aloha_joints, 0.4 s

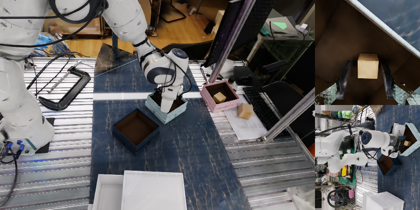R joints 14 30 -4 -119 2 149 75, 575 99 28, 0 0 -100, -36 -93 0, 45. Camera 317 -508 773, 22 63 -74, 97 -17 15
[0.244, 0.527, -0.065, -2.079, 0.040, 2.592, 1.306, 0.55]

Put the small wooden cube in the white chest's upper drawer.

[0.240, 0.530, -0.063, -2.075, 0.039, 2.590, 1.306, 0.33]
